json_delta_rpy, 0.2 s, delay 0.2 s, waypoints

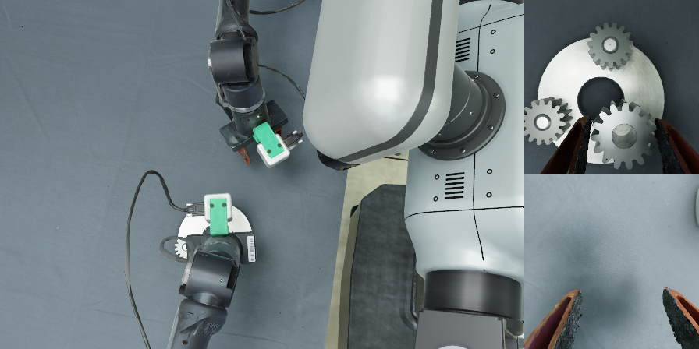R 252 -98 75, -20 24 -95, 77 64 0, 54. L 289 78 71, 8 -41 -91, -98 -21 1, 42. Camera 197 242 991, 5 -30 -95, -99 -15 0

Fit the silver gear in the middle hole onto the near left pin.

{"right": {"position": {"x": 0.1, "y": 0.0, "z": 0.0}, "rotation": {"roll": 0.2, "pitch": -0.1, "yaw": 0.3}, "grip": 0.60}, "left": {"position": {"x": -19.1, "y": 9.7, "z": 0.7}, "rotation": {"roll": 0.1, "pitch": 0.2, "yaw": 9.4}, "grip": 0.34}}
